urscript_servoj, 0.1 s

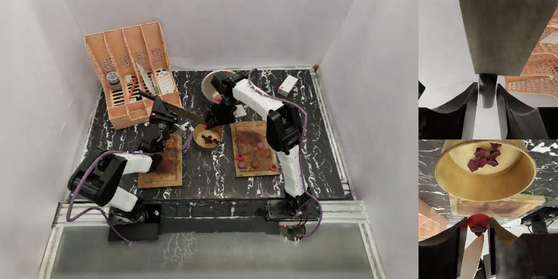R joints 33 125 111 -72 -18 109, 337 9 118, -11 30 -95, -97 -24 4, 26. L joints -27 84 21 65 -17 109, 378 202 228, 98 -18 4, 10 30 -95, 22. Camera -203 23 971, 48 -1 -88, -4 -100 -1
servoj([0.5757, 2.1889, 1.9400, -1.2482, -0.3227, 1.9072]) # right
rq_move(182) # right
servoj([-0.4713, 1.4632, 0.3733, 1.1305, -0.2897, 1.8985]) # left
rq_move(194) # left

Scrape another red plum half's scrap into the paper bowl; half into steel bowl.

servoj([0.5786, 2.1917, 1.9318, -1.2417, -0.4112, 1.9056]) # right
rq_move(188) # right
servoj([-0.4885, 1.4594, 0.3768, 1.1145, -0.2920, 1.8949]) # left
rq_move(255) # left
